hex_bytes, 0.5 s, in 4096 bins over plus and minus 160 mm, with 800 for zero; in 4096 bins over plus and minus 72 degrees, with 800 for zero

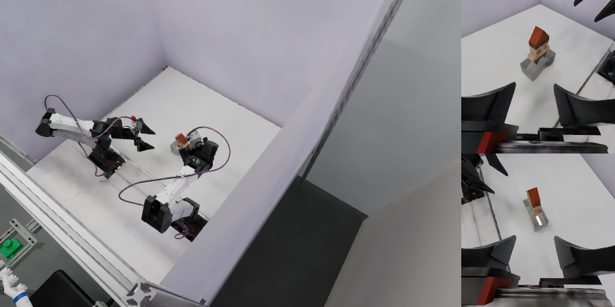R -180 1090 671, -45 46 77, 86 0 51, 90. L -412 1144 788, 96 26 10, 11 -1 -99, 90. Camera 1301, 0 85 52, 100 0 0

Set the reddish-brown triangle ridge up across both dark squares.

7F78068037FD7FC807005800800800800800800001
